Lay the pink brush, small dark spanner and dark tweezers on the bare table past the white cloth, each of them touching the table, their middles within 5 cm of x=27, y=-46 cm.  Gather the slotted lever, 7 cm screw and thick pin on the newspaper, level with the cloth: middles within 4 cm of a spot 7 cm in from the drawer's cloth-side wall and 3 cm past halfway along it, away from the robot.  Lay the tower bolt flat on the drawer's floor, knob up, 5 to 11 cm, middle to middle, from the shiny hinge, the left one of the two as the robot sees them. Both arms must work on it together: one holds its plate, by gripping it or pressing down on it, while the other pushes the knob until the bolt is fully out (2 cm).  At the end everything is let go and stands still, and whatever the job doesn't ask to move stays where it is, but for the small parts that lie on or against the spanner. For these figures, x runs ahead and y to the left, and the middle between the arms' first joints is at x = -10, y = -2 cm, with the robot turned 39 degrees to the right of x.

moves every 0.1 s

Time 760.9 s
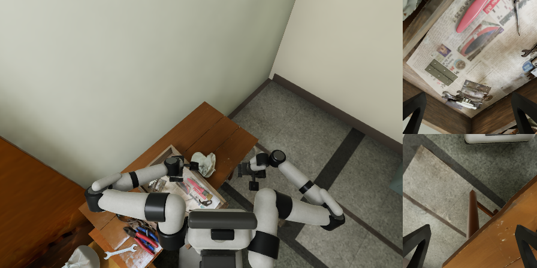C559 R564774351501600496400501506089e620714292 L470770355498600501500501400089e416682300

R488501499501496499500 L490501493500500500489
R478503498501492497500 L479502487500500500489
R457504496503485495487e483511526 L461505475499501500471
R444503498505481494488e478497541 L451506468500501500477
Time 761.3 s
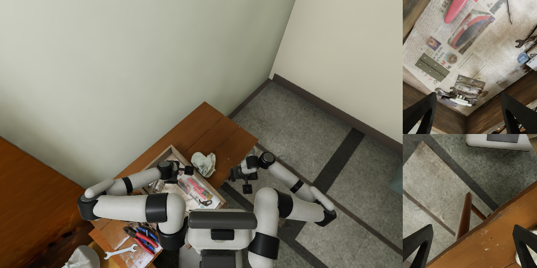C559 R555777348505600496400505494084e617719295 L464771350500600500497500400067e414678294

R437500501506479493482 L444505465500500501466
R436498508508479493490 L445504466500500501480
R433499506508478493484 L457503475500500501480
R431501502508477493490 L466502482500499501492
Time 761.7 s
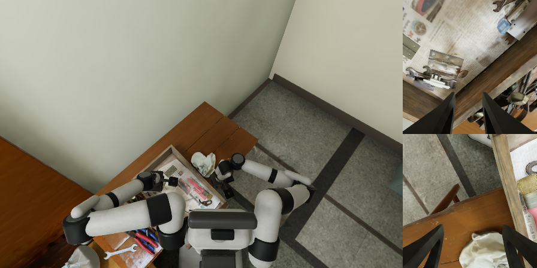C559 R526780345515599504409516461059e600716318 L445774336501600499495499400025e415666276

R431501503508477493484e434482553 L482500493501500501495
R430501501507477493490e427482547 L492500497
R438503502506480494488 L496500501
R446507498505482495494 L497500500
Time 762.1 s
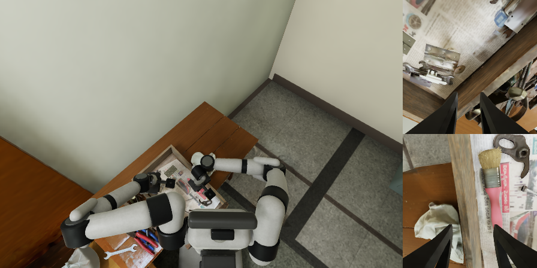C559 R501782345521596517426527439041e575712334 L442774335501600499494499400023e416664274

R465522495505483496500 L497500500
R478534496505484496500e463503505 L497500500
R491533498502490498500e476498503 L497500500
R498525503502495498500 L498500501
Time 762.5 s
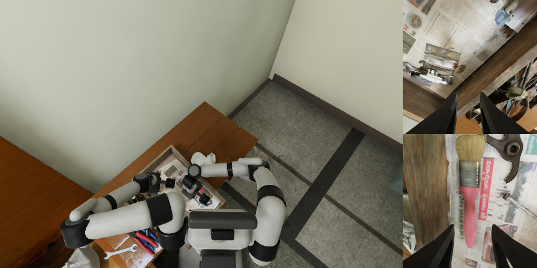C559 R494794342522595523439532428039e562714336 L442774335501600500494500400023e416664274

R499509508
R500504503
hold
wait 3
R502505501
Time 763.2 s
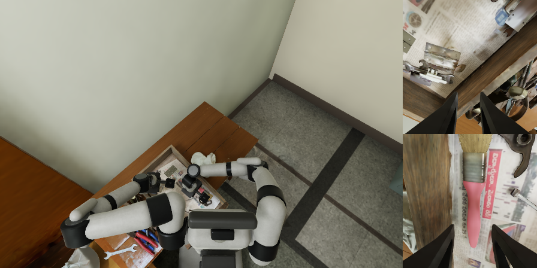C559 R493796344522594526439534428039e561714336 L442774335500600500494500400023e416664274

R503509502
R504511501e496491502
R505511501500501500500e495487503
R503507504
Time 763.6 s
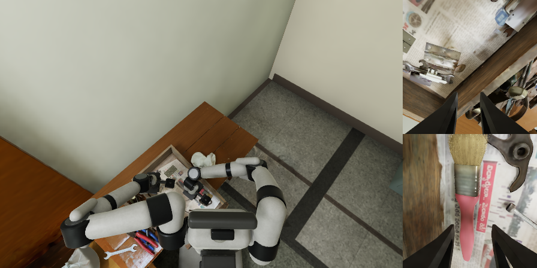C559 R495801343522594525440533427039e560713337 L442774335500600500494500400023e416664274

R501504507
R501505505501502500500
R501504503e495493502
R501505502e495492502
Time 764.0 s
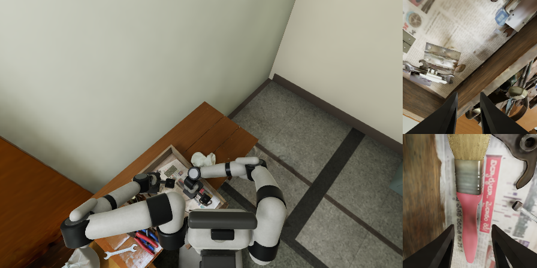C559 R495802344522594525438533429039e559713337 L442774335500600500494500400023e416664274

R502504503
R501503505
R502504504
R502505503
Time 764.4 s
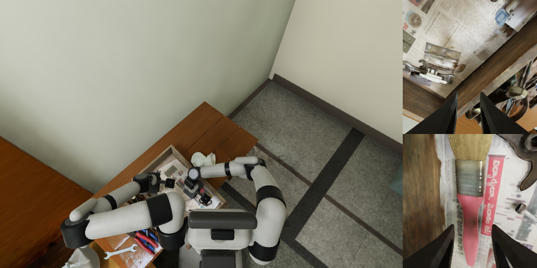C559 R495804345522594525439533429039e558712337 L442774335500600500494500400023e416664274

R502505502
R502506501
R501506501
R502506501
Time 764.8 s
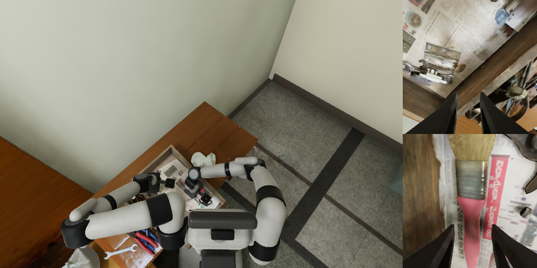C559 R496805346522594526438534429039e558712337 L442774335500600500494500400023e416664274

R502506501
R502506501
R502504501
R501502500
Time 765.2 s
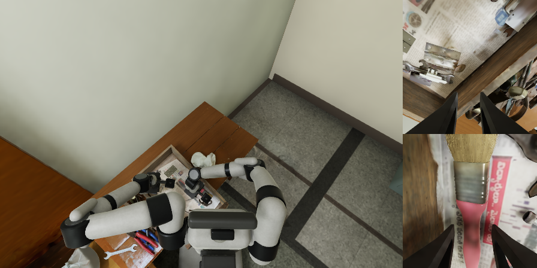C559 R496807346522594526438534429039e558713337 L442774335500600500494500400023e416664274

hold
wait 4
R500500500500501500462
R500500500500501500462
R500500500500501500475
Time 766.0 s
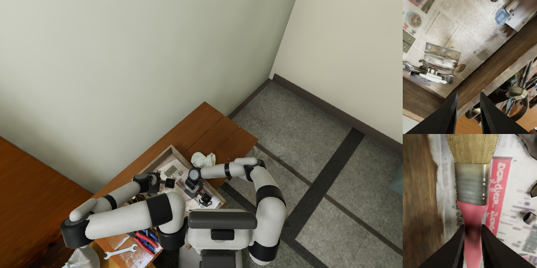C559 R496807346522594526438534429017e558713337 L442774335500600500494500400023e416664274

R501500501500500500484
R501500500500500500484
R500500500500500500484
R498489497
R495479494
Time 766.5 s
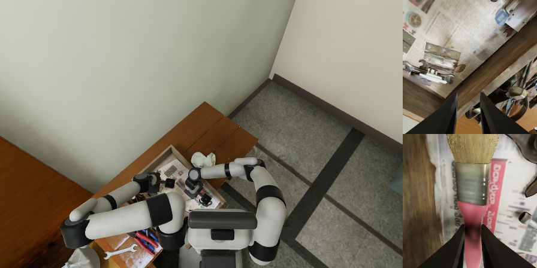C559 R495806344522594525438533429017e558713337 L442774335500600500494500400023e416664274

R494473494
R496474498
R498484502
R501493505e498490502
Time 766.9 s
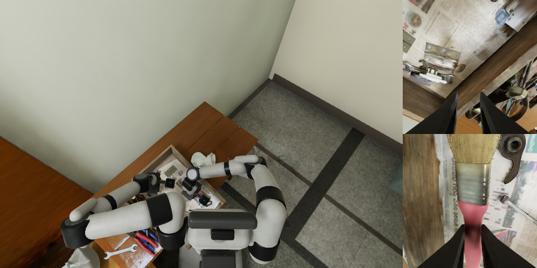C559 R493798342521594525439533428017e558709338 L442774335500600500494500400023e416664274

R503498505e498493501
R501498504
hold
hold
R502486503499507501490
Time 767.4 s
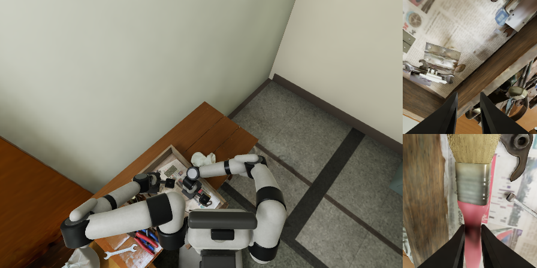C559 R494797342522594524437533430017e559707338 L442774335500600500494500400023e416664274

R503473505498513502490
R510465518498521504490
R517464529498527506490e527467500
R530480545499531506490e533473497
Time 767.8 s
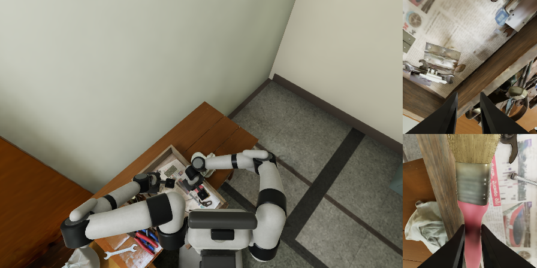C559 R497786349521597513417525450017e566699338 L442774335500600500495500400023e416664274

R535492556501532507490
R540501562500534509490
R543505562499534509490
R542507563499535509490
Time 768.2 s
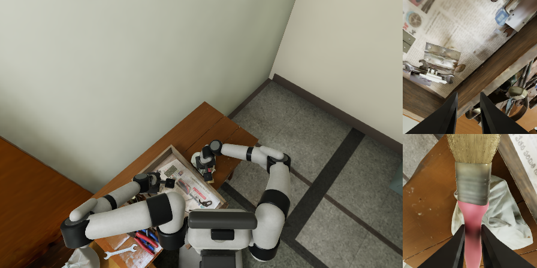C559 R512785373514599506401514493017e577697336 L442774335500600500495500400023e416664274

R540507561499535509490
R539507560499534510490e513519496
R540508560500534510490e507522498
R539517557500534509490
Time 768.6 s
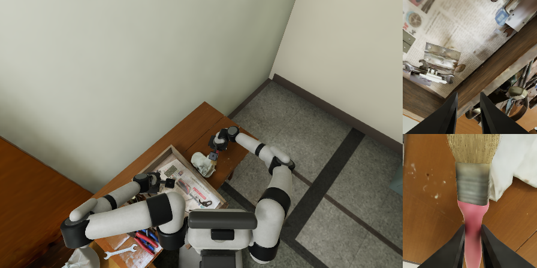C559 R525785396503600503406501535017e581702335 L442774335500600500495500400023e416664274

R537523554501534509490
R528532550503533509490
R521536548505531508490
R513537533504523506490
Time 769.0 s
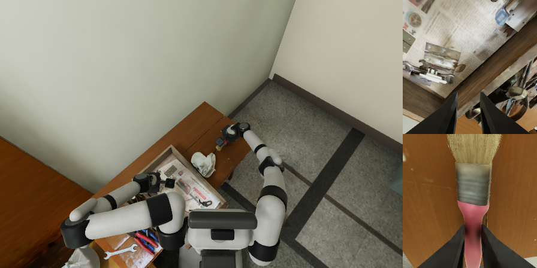C559 R542796419494599509434490575017e574710338 L442774335500600500495500400023e416664274

R505533520502516504490
R494527509501507503490
R487526499499501503490
R488519493498498502490
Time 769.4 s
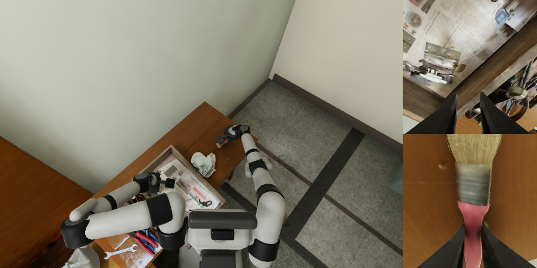C559 R545807426492599513448485584017e563720339 L442774335500600500495500400023e416664274

R493511492
R497502497
hold
hold
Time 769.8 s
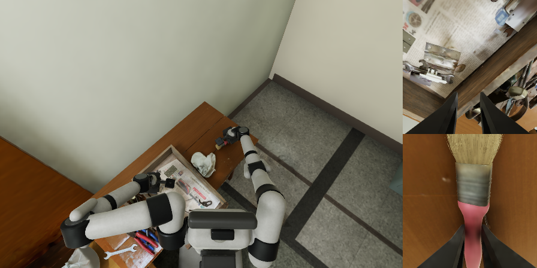C559 R544809425492599512448485584017e562722338 L442774335500600500495500400023e416664274

hold
hold
hold
hold
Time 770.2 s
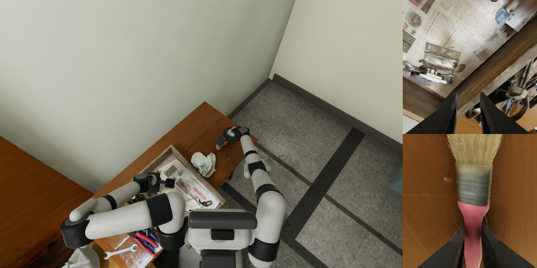C559 R544809425492599512447486584017e562722338 L442774335500600500495500400023e416665274

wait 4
R500500500500500500514 L510505499500497500500
R500500500500500500511 L520510498500495500500
R499489499500500500510 L542520495499492498500
R500478499 L557526494499490497500
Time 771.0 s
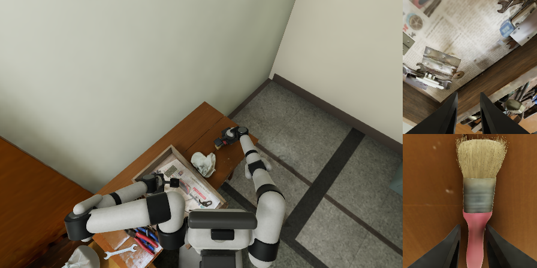C559 R540808422490599509445487582026e565719338 L448779335498600501506501400023e414672281

R506470494501496498500 L565530494499489497500
R513468490502492496500e542478492 L568531493499489497500
R506471468500482495508e555483484 L569530494499489497500e512567557
R501475452498477495508 L570530494499489497500e520577549
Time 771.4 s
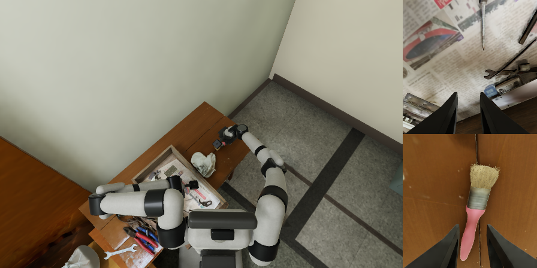C559 R537796416490599509432487572029e576711336 L470790332500600500523500403023e414692299

R500477444497474493510 L555527497500491499500
R498471446497473494506 L547525498500493498500
R494469449498473495508 L530524489497496498500
R494472452498475495506 L519522494e512522505
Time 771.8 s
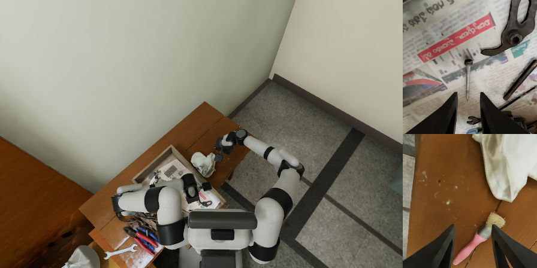C559 R531785390496600502407496536040e590700330 L487801331500600499534499406023e423720307

R498481464498482496506 L509511499e506503506
R500487476499488497500e510491494 L504502502
R504494489500495498500e507498496 L504497503
R506500495 L504498502
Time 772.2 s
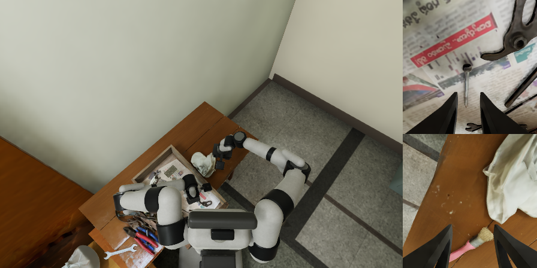C559 R529780381499600500402499520043e593696329 L487803331499600499534499406023e424720308

R506502500 L504499501
R506502501 L503498501
R504501501 L502499500
R504501501
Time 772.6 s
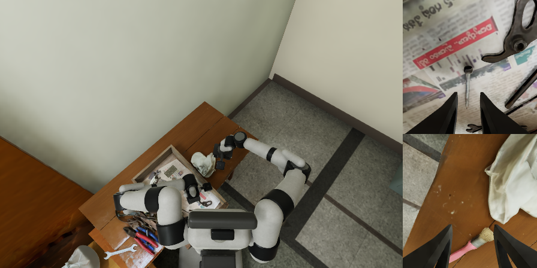C559 R529781381499600500402499520043e593696328 L488803331500600500534500406023e424720308

R503501501
R502501500
hold
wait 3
L499505501500501500500
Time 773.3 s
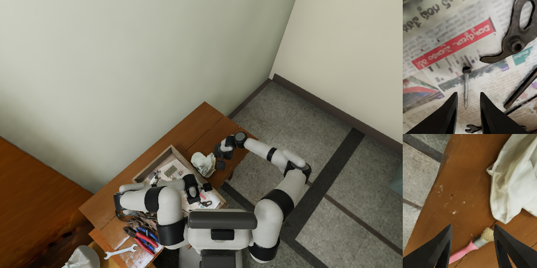C559 R530781381499600500402499521043e593696328 L488803331501600500533499406023e424720308

L498509501
L497511502500502500500
L497508503
L498506503
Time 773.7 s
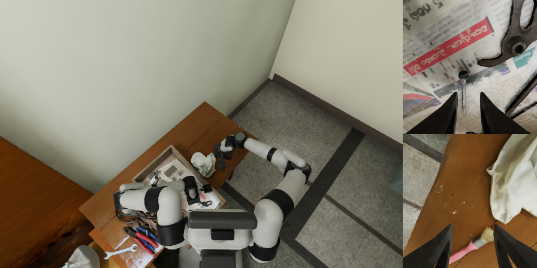C559 R530781381499600500402499521043e593696328 L488806330501600499531499405023e424719309

L498506504
L498508501
L499507501
L499507501
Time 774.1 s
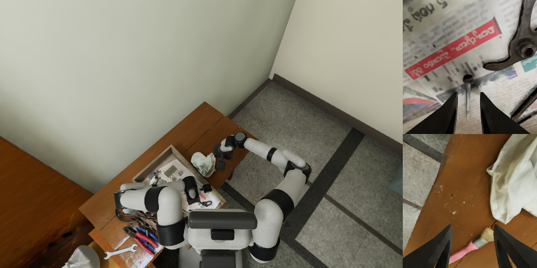C559 R530781381499600500402499521043e593696328 L488808331501600500531500405023e425719309

L499506501
L499504500
L500502500
hold
L499502500
L499502500
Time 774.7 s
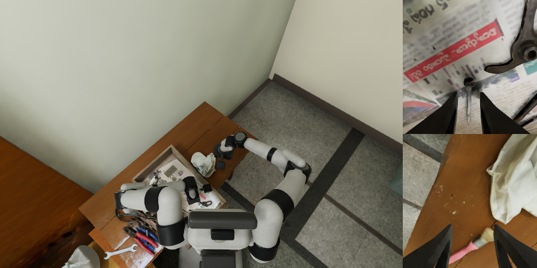C559 R530781381499600500402499521043e593696328 L488808332501600500531500405023e425720309

L499502500
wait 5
L499501500
hold
hold
hold
hold
L500501500
L500502500
L500502500
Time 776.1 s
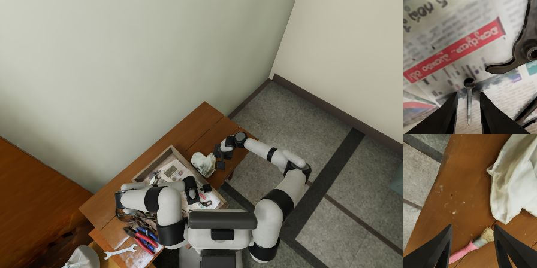C559 R530781381499600500402499521043e593696328 L488809332501600500531500405023e425720309

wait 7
L500501500
L500500500
L500499500500500500476
L500500500500500500476
L501500498500500500489
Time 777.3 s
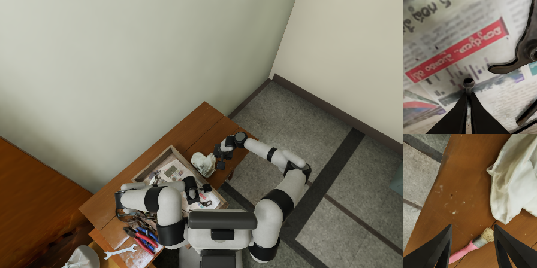C559 R530781381499600500402499521043e593696328 L487809332501600501531501405004e425720309

hold
L501500498
L501500498
L501492498
L501485498
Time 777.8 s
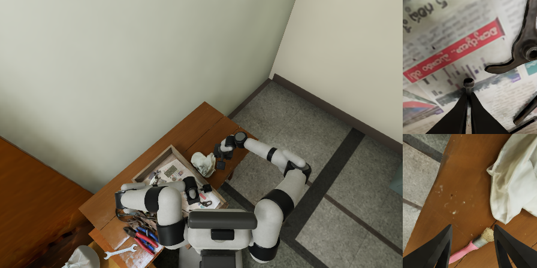C559 R530781381499600500402499521043e593696328 L488808331501600499531499405004e425720309

L500481500
L496481506
L496488506
L497494506
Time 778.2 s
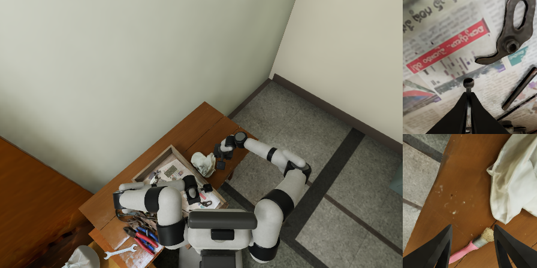C559 R530781381499600500402499521043e593696328 L489803330502600499531498405004e424718309

L497497505
L497497505
L497497504
L497497504
L498498504
L499498503
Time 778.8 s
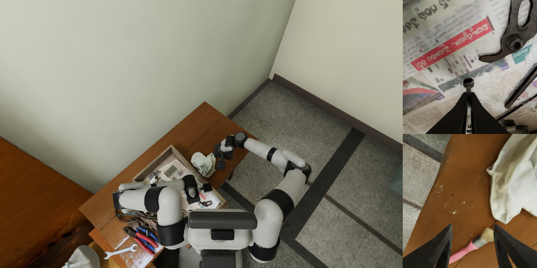C559 R530781381499600500402499521043e593696328 L488803331501600499531499405004e424718309

hold
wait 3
L499499506500506500496
L497499510501512500496
L495497521503522500496
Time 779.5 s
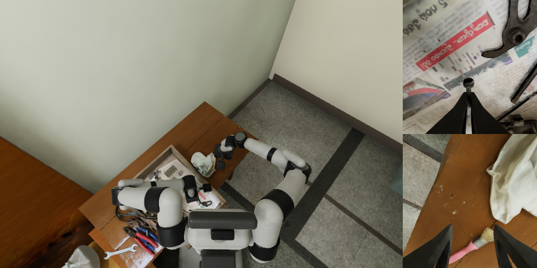C559 R530781381499600500402499521043e593696328 L487802333501600500520500402004e424710312

L494496529505530500496
L493494535506534500496
L492494538506534500496
L492499533505535500496
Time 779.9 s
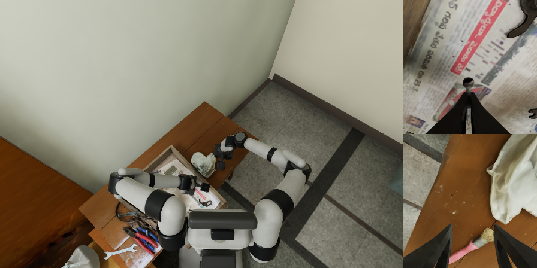C559 R530781381499600500402499521043e593696328 L485801345504600506474507404004e427693317

L491502531505535500496
L491505528504534499496
L491506526503533499496
L492509518502524500496
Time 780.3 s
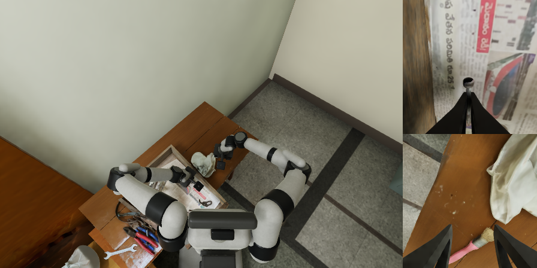C559 R530781381499600500402499521043e593696328 L482802357510599510435514425004e429687318

L495512510500517501496
L499517502499510501496
L500521499499504501496
L502515496
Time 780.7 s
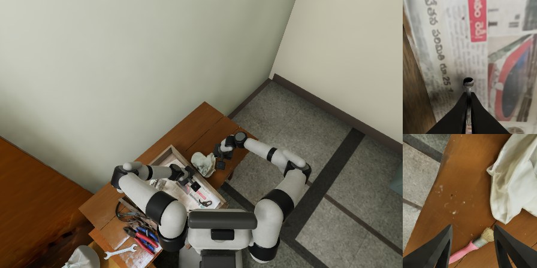C559 R530781381499600500402499521043e593696328 L480808358510599508427513433004e431689320

L502507497
hold
hold
hold
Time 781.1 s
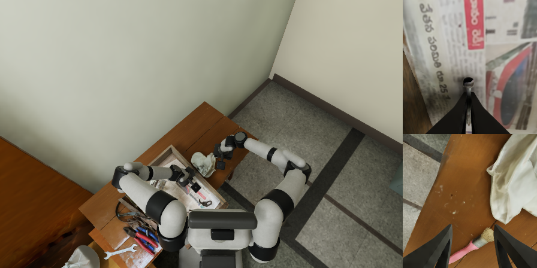C559 R530781381499600500402499521043e593696328 L481809358510599508427513433004e431690321

L501501500500502500514
L500501500500501500508
L500501500500501500506
hold
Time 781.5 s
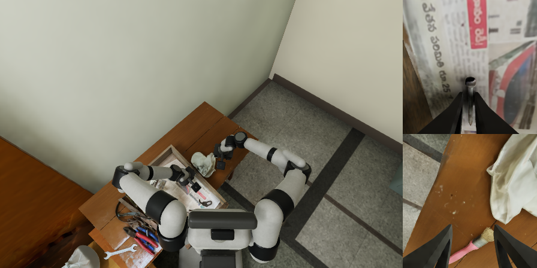C559 R530781381499600500402499521043e593696328 L481809358511599508427514434012e431690321

hold
hold
L499488499
L499477499
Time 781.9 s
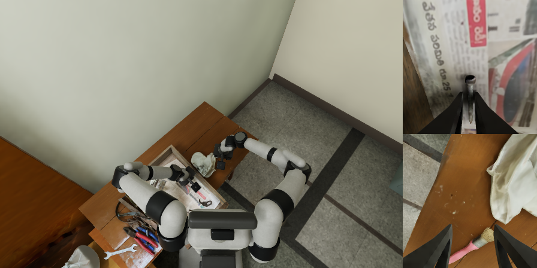C559 R530781381499600500402499521043e593696328 L481807359511599509426514434012e431689320

L503475487499494501500
L506481475498488501500
L511488450495479502508
L513490437494473503508
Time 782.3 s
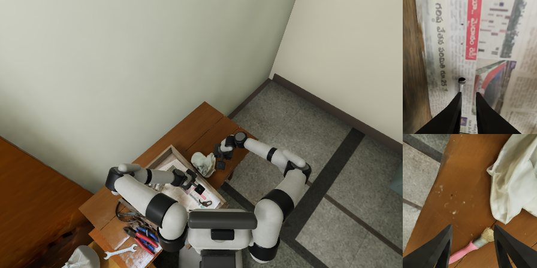C559 R530781381499600500402499521043e593696328 L484799348506599509441511420016e428686317

L517493429493470502507
L519499427493469501500
L516503435493474501500
L516504445493479500500
